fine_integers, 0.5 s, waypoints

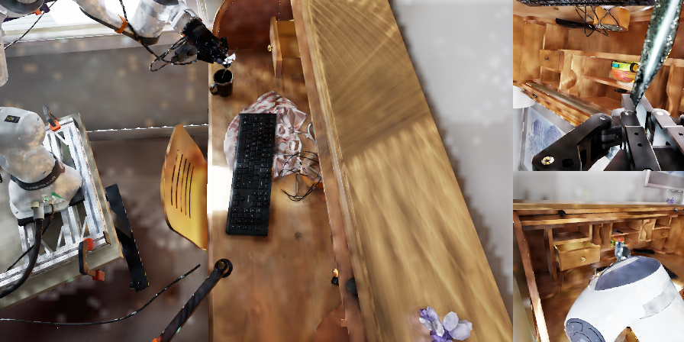R 653 79 208, 31 -93 -21, 93 34 -13, 10. Camera 391 -693 1015, 19 41 -89, 90 -44 -1
65313,7926,20850,10017,16041,-9822,985

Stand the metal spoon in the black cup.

67033,11220,22557,9150,15266,-9358,0
